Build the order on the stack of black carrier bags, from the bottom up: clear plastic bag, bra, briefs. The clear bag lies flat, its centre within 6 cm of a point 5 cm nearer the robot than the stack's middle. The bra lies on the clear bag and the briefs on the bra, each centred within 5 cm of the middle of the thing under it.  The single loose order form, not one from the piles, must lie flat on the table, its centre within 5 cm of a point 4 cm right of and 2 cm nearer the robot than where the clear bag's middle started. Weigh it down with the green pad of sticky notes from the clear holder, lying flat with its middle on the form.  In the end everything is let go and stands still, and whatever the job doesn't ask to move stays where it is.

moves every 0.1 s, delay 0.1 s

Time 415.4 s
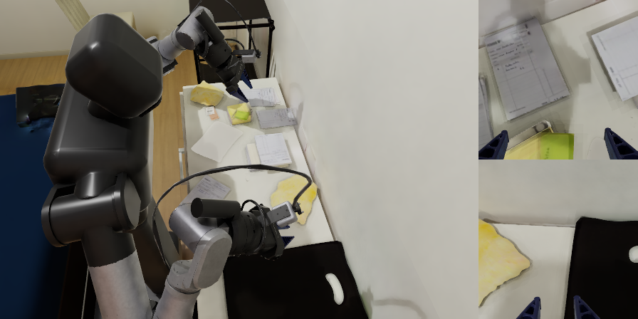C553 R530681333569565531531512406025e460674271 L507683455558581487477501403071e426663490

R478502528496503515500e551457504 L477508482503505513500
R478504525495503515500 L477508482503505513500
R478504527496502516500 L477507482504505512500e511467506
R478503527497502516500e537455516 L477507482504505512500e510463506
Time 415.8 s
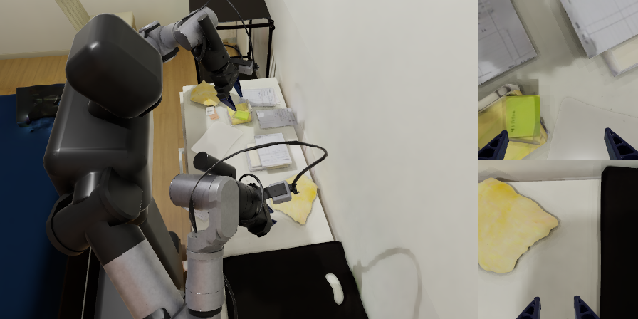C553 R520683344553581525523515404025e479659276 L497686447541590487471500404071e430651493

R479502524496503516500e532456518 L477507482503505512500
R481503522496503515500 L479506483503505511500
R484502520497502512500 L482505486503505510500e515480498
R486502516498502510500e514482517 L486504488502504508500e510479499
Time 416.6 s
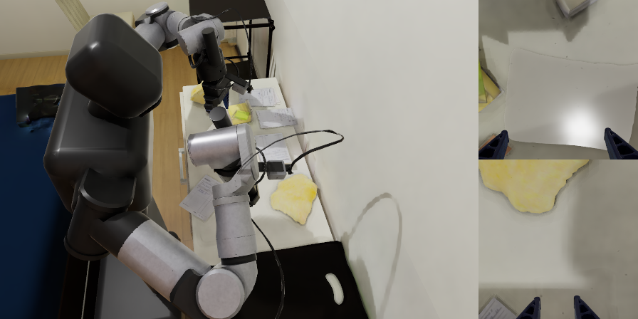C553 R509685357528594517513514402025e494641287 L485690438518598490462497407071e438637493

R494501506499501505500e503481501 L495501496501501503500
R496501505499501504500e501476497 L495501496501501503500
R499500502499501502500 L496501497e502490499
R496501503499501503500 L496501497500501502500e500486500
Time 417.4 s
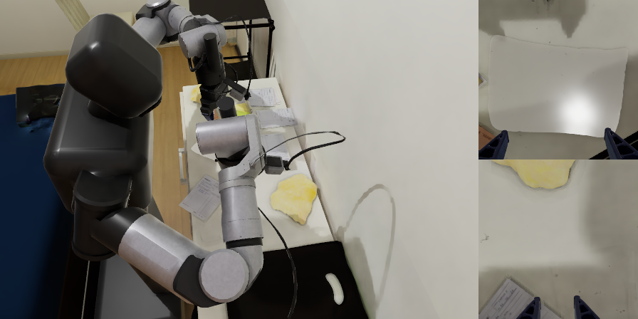C553 R505685361519597515510513401025e496633290 L482691435512599491460496408071e440631493

Le501493499
Le501493499
hold
hold
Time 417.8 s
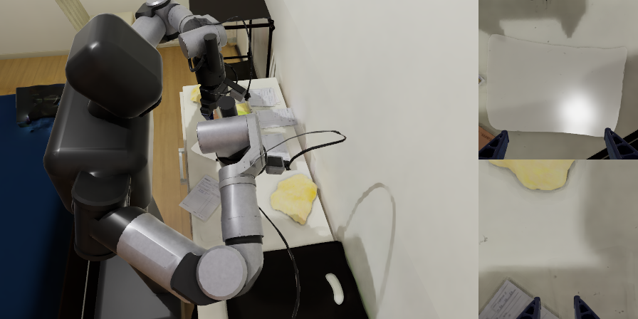C553 R505686361519597515510513401025e496631290 L482691435512599491461496408071e440630493

hold
R496504504501501501500 L500507500501501501500
R492509508 L499515500501502501500
R485517514502501503500 L498525499502504501500
R481522518502501505500e504502508 L497533499502505502500
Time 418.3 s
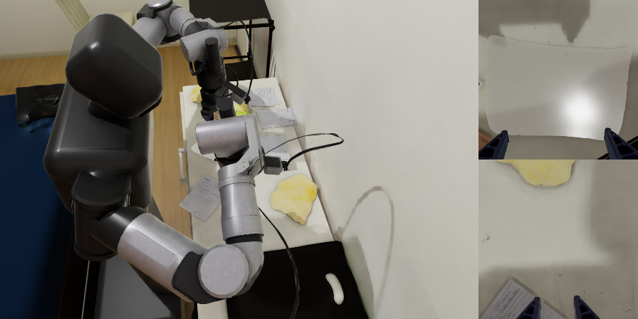C553 R502689364518597516508515401025e496632291 L482696436511599493458498409071e441632492

R488514511501500504500e502495504 L497522499501503502500e501504500
R490511509501500502500 L497519500501502501500e500502500
R489513512502501503500 L499520500501503500500
R486515513501501503500 L496523499501503501500
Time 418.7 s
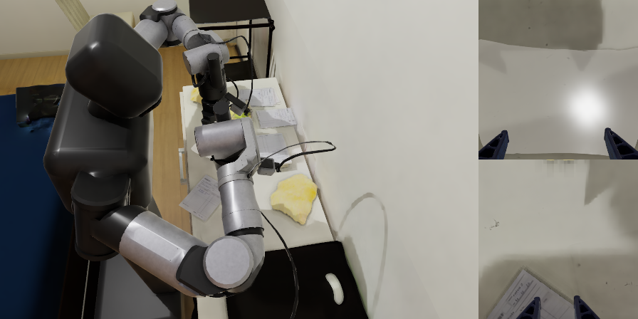C553 R497695370513597519506518402025e497633293 L481706435509599494454499411071e442636492

R493509507 L498513500
R493507506501500502500 L498511499500502501500
R494507506 L500511499
R493508506 L499512500501501501500
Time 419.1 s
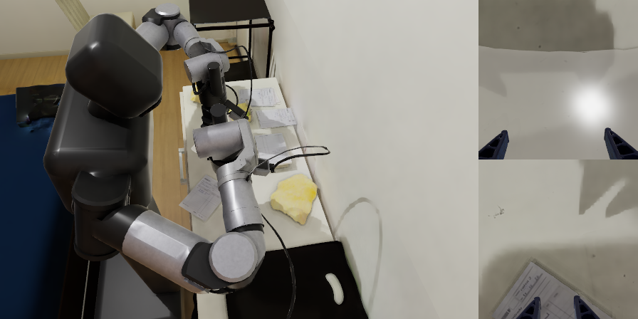C553 R494698372511598519505519402025e498635296 L481711435509599494451499413071e442639492

R494507506501500501500 L499509500
R495505505 L499508500500501501500
R496504504 L499507500
R496504504500500501500 L500506500500501500500
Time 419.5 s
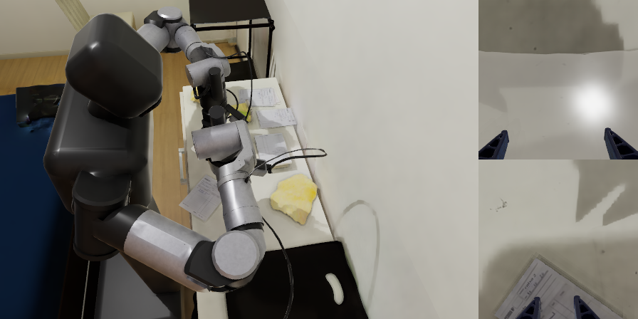C553 R493700374510597520504520402025e498637297 L481714435508600495450499413071e443641491

R496504504 L499506500
R497504503501501501500 L499506500
R498503502 L499505500501501500500
R499502501 L500502499
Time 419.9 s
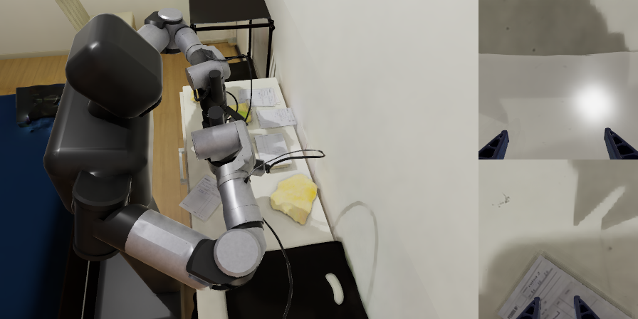C553 R491702375508597521504521402025e499638298 L480716435508600495450500414071e443642491

hold
hold
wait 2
L500501500
L500502500
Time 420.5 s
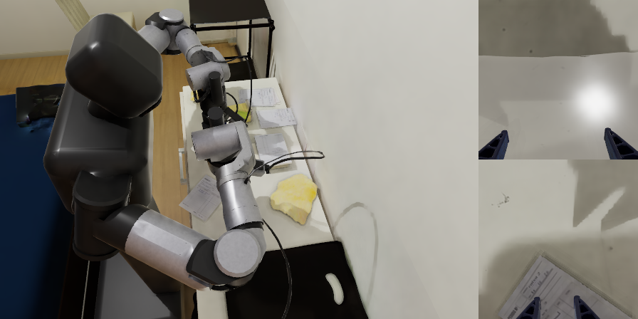C553 R491702376509597521503521402025e499638298 L480717435508600496449500414071e443643491

L500503500
L500503500
L499503500
L500503500
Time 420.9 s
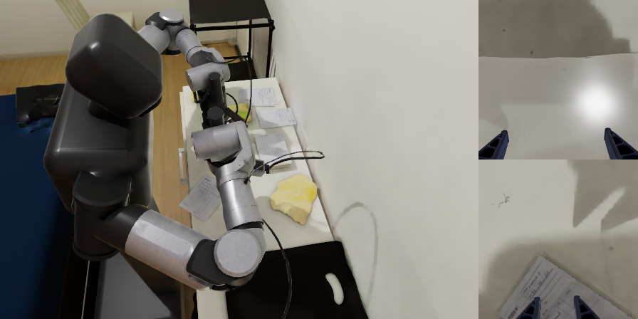C553 R491702376509597521503521402025e499638298 L480717435508600496449501414071e443643491

L500504500
L500504500
L500500500
hold
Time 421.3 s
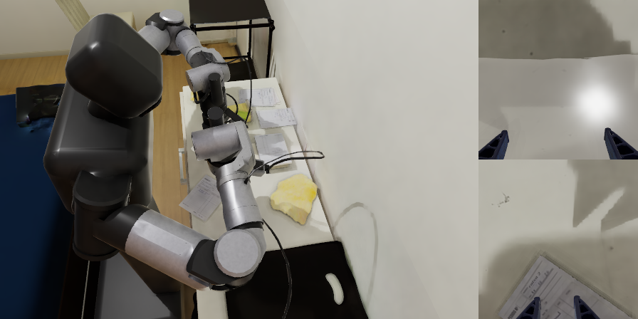C553 R491702376509597521503521402025e499638298 L481717435508600496449500414071e443643491

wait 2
L499500500
L498500501499500501500
L498500499499497501500
L500501497500494500500
L501501494500491500500
L501500491499488500500
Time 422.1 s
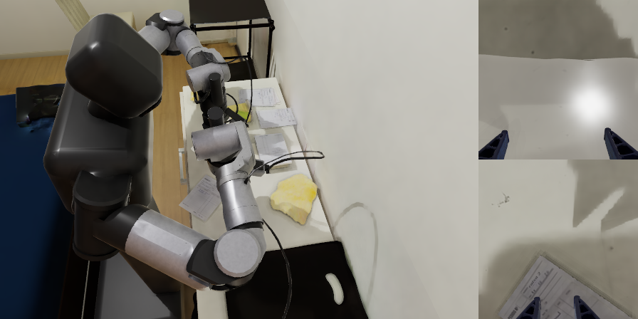C553 R491702376509597521503521402025e499638298 L481717434508600496457500410071e444644490

L501500490500487501500
L501501491500487501500
L502501491500487500500
L501501491500487500500
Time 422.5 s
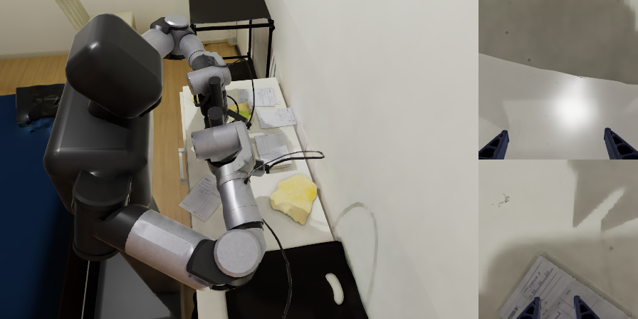C553 R491702376509597521503521402025e499638298 L481717430508600497476499403071e448646488

L501501490500487500500e510498495
L501501491500487500500e511496495
R498501506 L501500490500488500500
R496502513 L501500490500487501500
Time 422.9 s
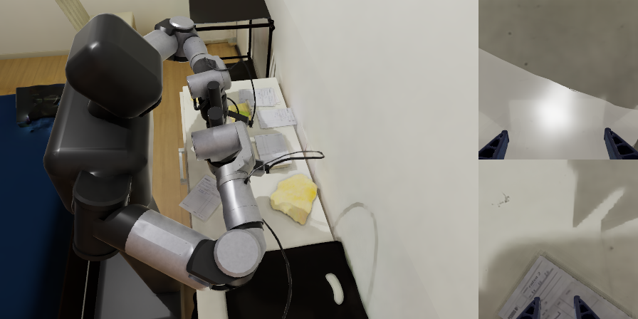C553 R491702377509597521503521402025e499639300 L482717427509600499495499400071e452646486

R493504523 L501497495500493500500
R492505529 L500494499e502488501
R491505531 L500487511494500500460e479475517
R492505530 L500482521488501500460
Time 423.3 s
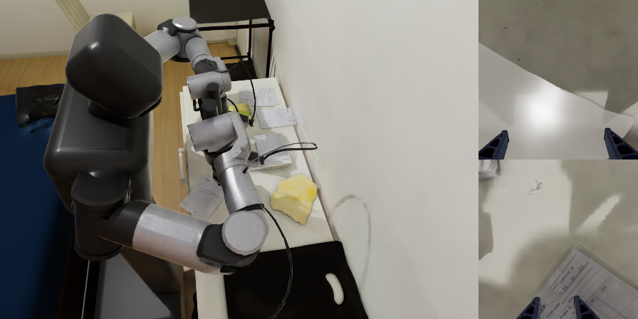C553 R487704388508597521503521402025e501641311 L482715426508600495500495400058e449642487

R492506531 L501486530486500499468
R492507531 L501491532485500499487
R496504518 L500497522492499500500
R497506514 L501500519493498500500
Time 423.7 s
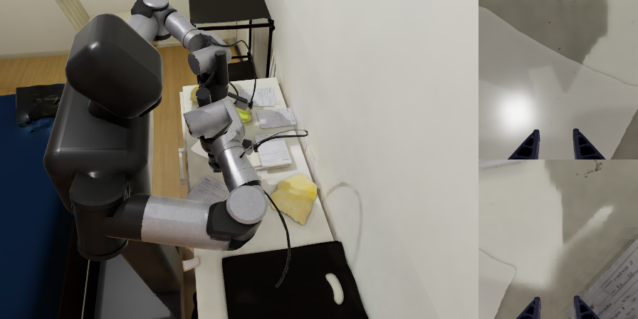C553 R484706399508597521504521402025e501642323 L482710437509597478499478402026e431629495

R497509516 L500500517489500500500
R495509517 L501501524491498500500
R498505510 L500501514495499500500
R500507504 L500505508
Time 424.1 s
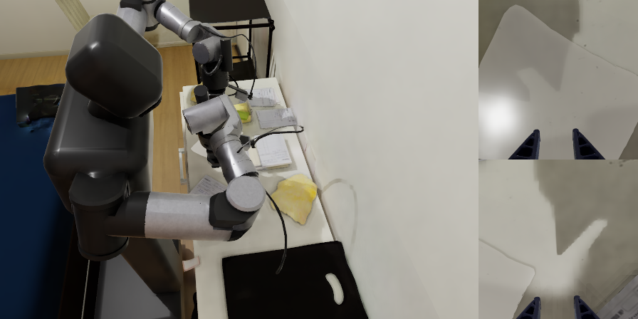C553 R482709405508597521504521402025e501644328 L482710443509594466498466406026e424624496

R501510502 L501508504
R500510501 L500509505
R500508501 L500507503
R500507501 L500506503499500500500
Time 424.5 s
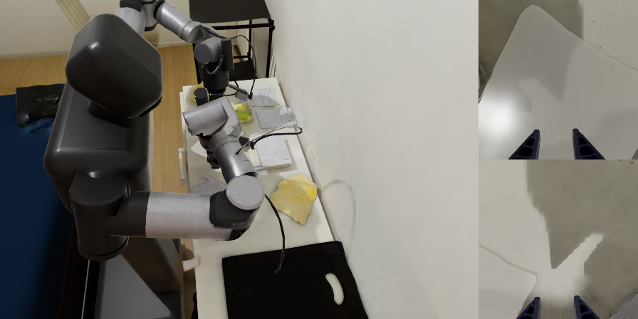C553 R482713405509597521503521402025e500645329 L482713444509593466498466406026e423624496

R500506501 L500506502
R500505501 L499506503
R500506501 L499505502
R500506501 L500505503
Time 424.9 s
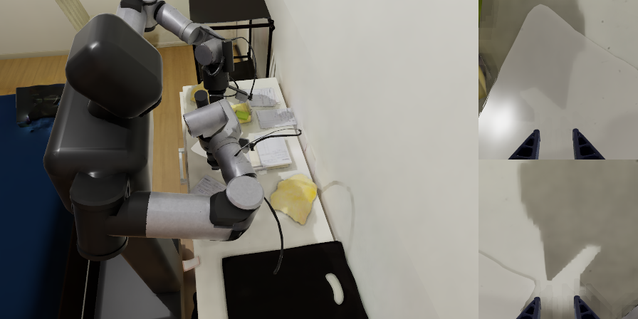C553 R482715406509597521503521402025e500647330 L482715445509593465498465406026e423625496

R500503500 L500503502
hold
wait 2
R498500506 L500502500
R495500513 L500502500
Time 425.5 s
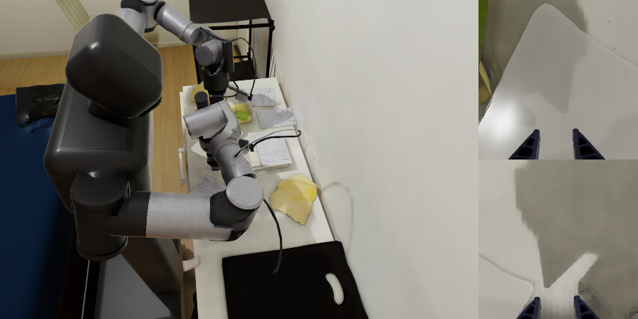C553 R481716407508597521503521402025e500647332 L482715445509593465498465406026e423625496

R492500520
R492500521
R493500519
R497500510
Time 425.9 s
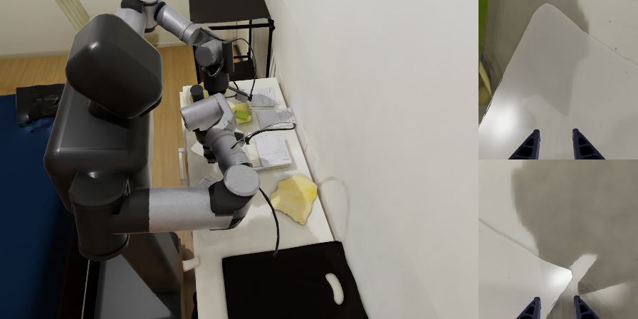C553 R478716415508597521504521402025e498647339 L482716445509593465498465406026e423626496

R498500508
R498500509
R496500509
R498500507
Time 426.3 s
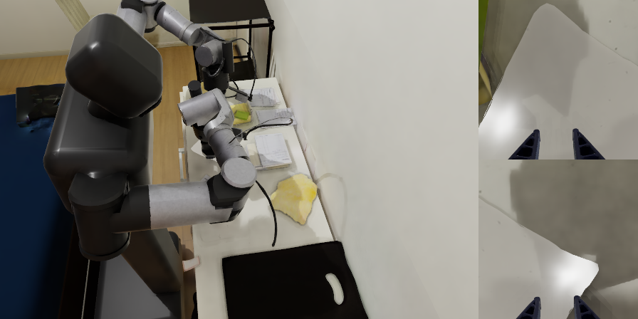C553 R476716419508597521503521402025e497646343 L482716445509593465498465406026e423626496

R498500506e499490507
R499500505e500489506
R499500504
R498500505
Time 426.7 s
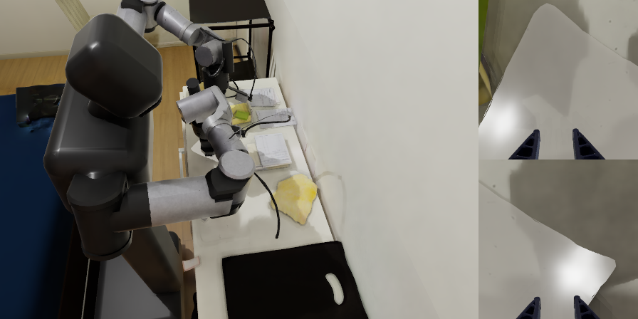C553 R475716421509597521504521402025e496645346 L482716445509593465498465406026e423626496

R497500505
R499500503
Re500492502
Re501492501
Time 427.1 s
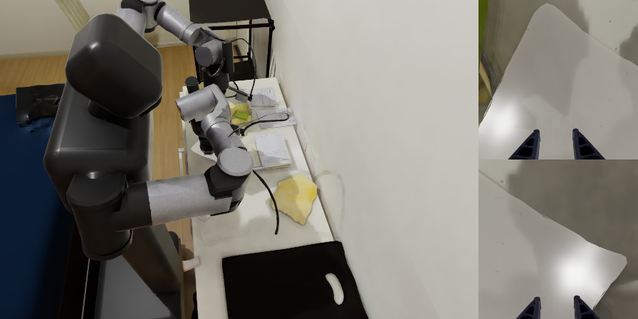C553 R474716422508597521504521402025e496644347 L482716445509593465498465406026e423626496

R502499499
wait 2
R501501500 L500501500
R501503500 L500504500
R501504501 L500505499
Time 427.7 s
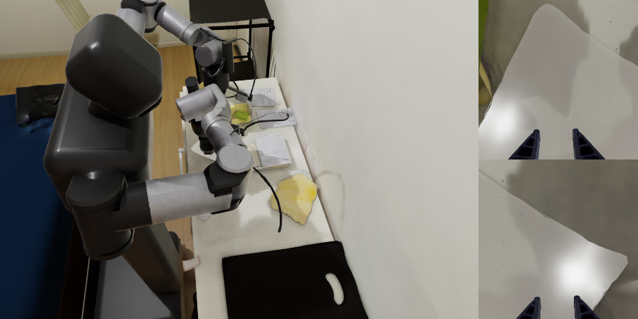C553 R475716422509597521503521402025e496643347 L482716445509593465498465406025e423626496

R500505500 L499504499
R502504497 L497500498
R504503494 L496500497
R508502489 L494500493
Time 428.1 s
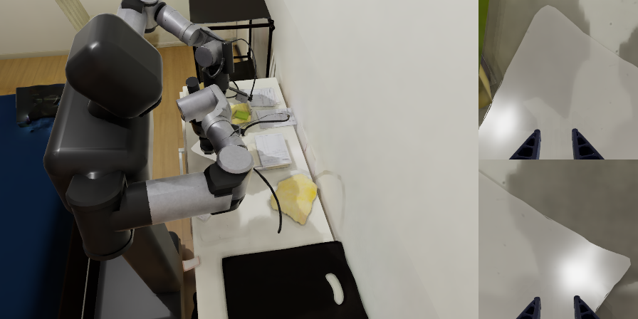C553 R476716422508597522503522402024e497642345 L482716444510593465498465406025e423626496

R512502485e506492487 L493501490
R514503484e506493486 L491501488
R514502485 L491501486
R508501489 L493501490
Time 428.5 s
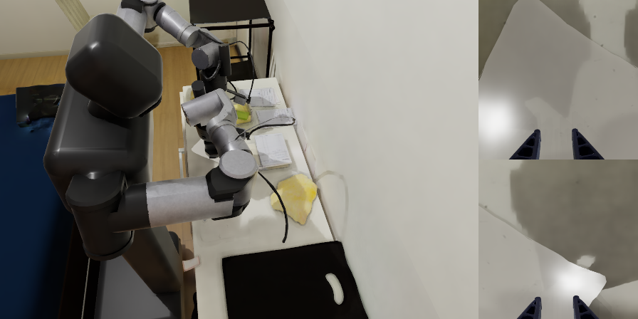C553 R480716417509597522503522402024e498641341 L480716441510593465499465406025e423626496

R507501491 L494501491
R507502492 L494502491
R507502492 L494502490
R505502494 L494501492
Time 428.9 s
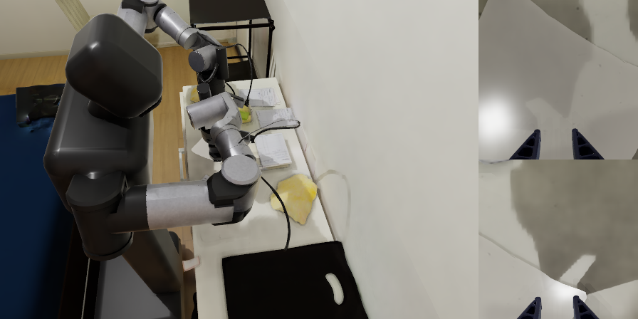C553 R483716415509597522503521402024e499641338 L479716438510593465499465406025e424626496

R505502494 L494501493
R505502495 L494501494
R505502495 L495501493
R503503497 L495501494
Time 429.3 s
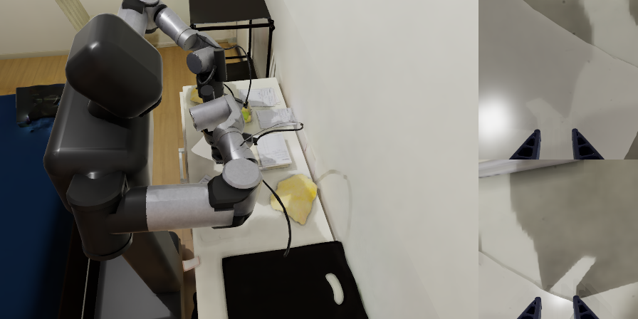C553 R485717413509597521503521402024e500641336 L478716436510593465499465406025e424627496

R503504497 L495501495
R503504498 L496501496
R503503499 L497501497
R502503498 L497501498
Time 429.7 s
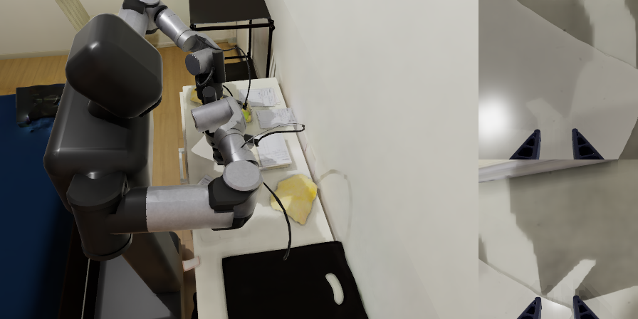C553 R486717412508597521503521402024e500641335 L477716434510593465498465407025e424627496

R502502498 L497501499
R501501498 L497501499
R500500500 L500500500
hold
hold
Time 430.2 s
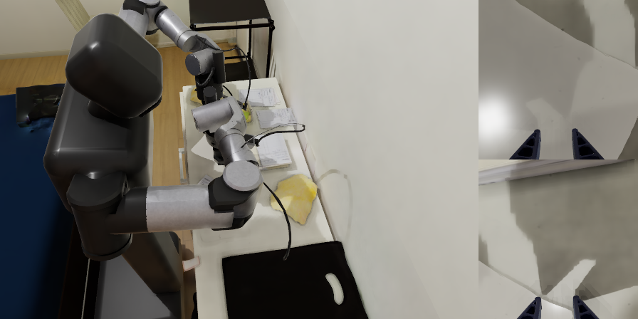C553 R486717412509597521503521402024e500641335 L477716434509593465499465407025e425627496

hold
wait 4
R498497500 L501496506
R497494500501501500500 L503492511
R493492502501502500500 L507494523500501499500
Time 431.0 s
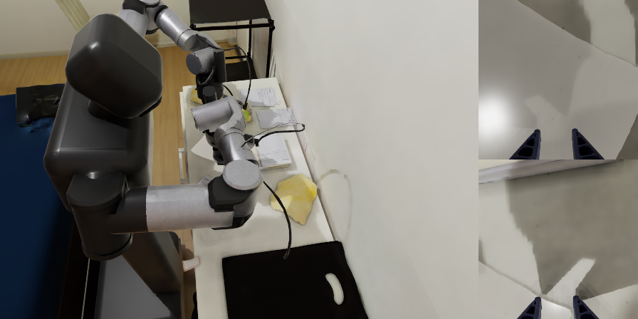C553 R485717412508597521503521402024e500641336 L478715436509593464498464407025e424626496

R490491503 L508497531500502499500
R492494503 L506499522
R492497503500501500500 L506500518501501500500
R491499502 L505500519
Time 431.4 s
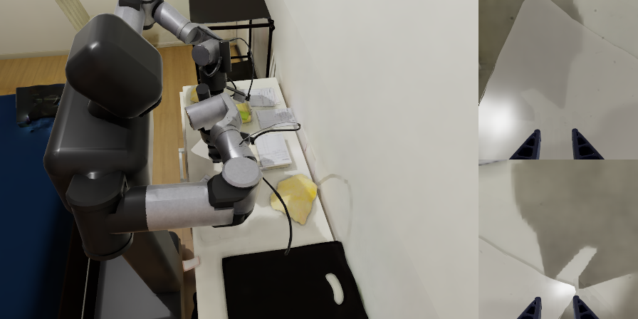C553 R482715413509598520500520402024e500640337 L480714445508593464495464407025e422623496

R490499503501501500500 L506499521
R495499502 L503499513
R497501501 L503501510500501500500
R497503501 L503502510
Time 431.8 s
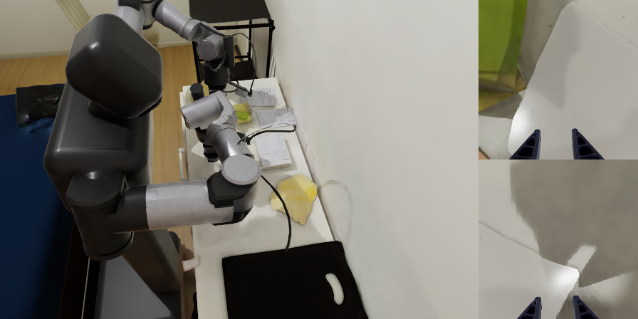C553 R479715413509597521499521402024e499640338 L482714451508593464494464407025e422623496

R497503501 L503503509
R497502501 L502503507
R498502501 L500502506
R498502501 L500502505
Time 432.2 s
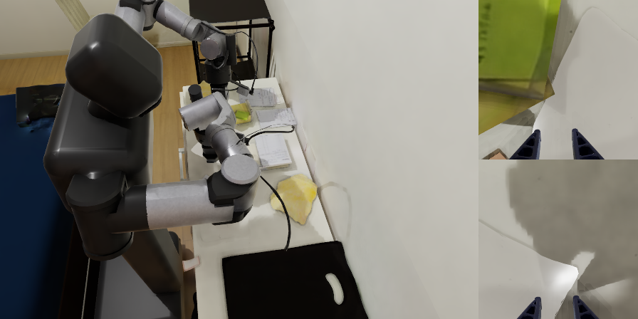C553 R478716413509597521499521402024e499641338 L483715454508593464494464407025e422624496

R498502501 L501502505
R498501502 L501502505
R498501502 L500501505
L499501502
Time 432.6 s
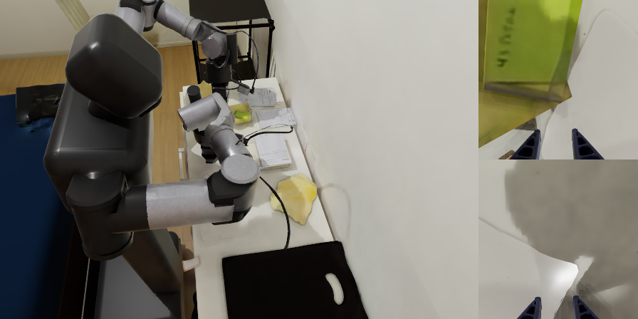C553 R477717413509597521499521402024e499641339 L484716456508593464494464407025e422625496

hold
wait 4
R499501500 L500501500
R499504501 L500503499
R500505502 L500504498
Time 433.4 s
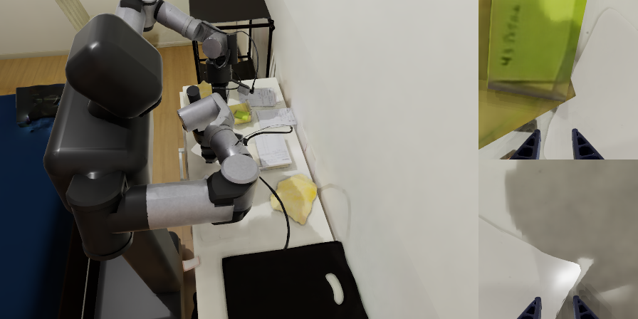C553 R477717414509597521499521402024e499641339 L483717456508593464494464407025e422625496

R501504502 L500504497
R503504504 L499503496
R503504504 L498501495
R505503502 L496500496
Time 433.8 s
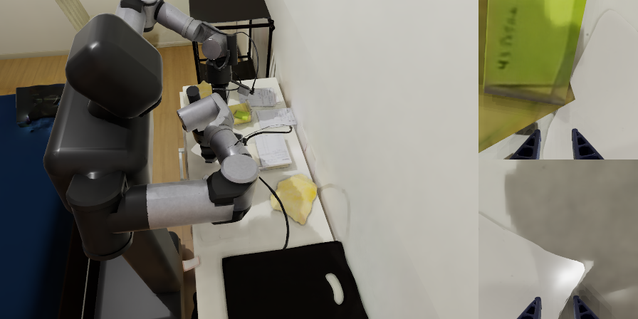C553 R477717415509597521499522402024e499642339 L483717456508593464494465407025e422625496

R506503499 L495503493
R508502494 L494504493
R511501491 L493503494
R512499489 L489502492
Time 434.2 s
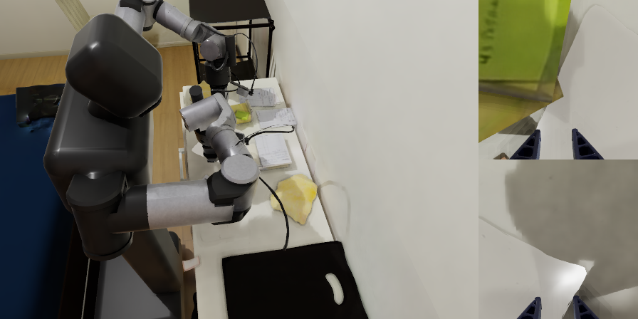C553 R480717414509597522499522402024e499642338 L483717454509593464494465407025e422624496

R512501490 L487500492
R512501492 L487500492
R512500493 L489500491
R513502493 L490501490
